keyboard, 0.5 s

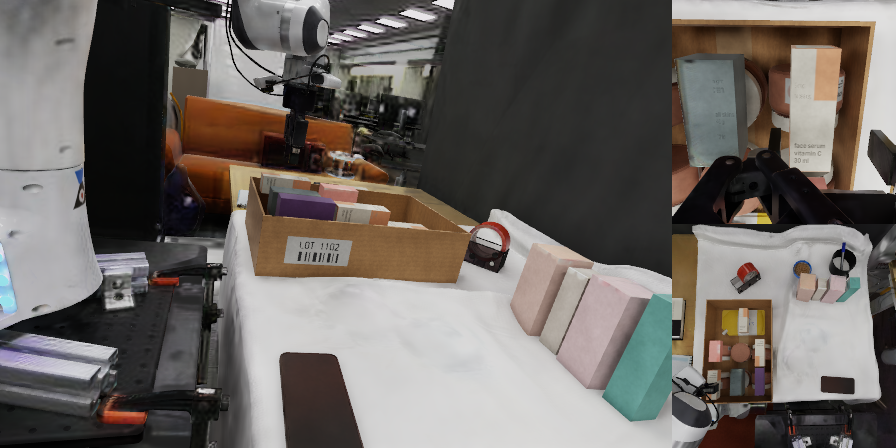R -81 158 931, 0 100 0, -28 0 96, 67. Camera 347, 6 31 95, 98 -19 0

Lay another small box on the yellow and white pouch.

> a1 f46 s3 x10
